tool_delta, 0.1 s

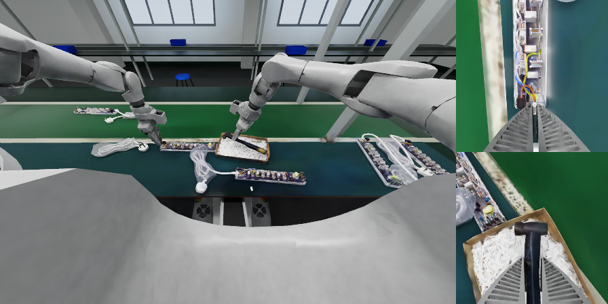R 44 498 565, -28 94 20, 57 0 82, 25. L -401 522 543, 0 100 0, -3 0 -100, 5. Base. Head 0 48. Camera 568, 0 74 67, 100 0 0

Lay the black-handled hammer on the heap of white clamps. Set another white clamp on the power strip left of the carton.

R500500500500500500475 L500500502500500500496 E500500
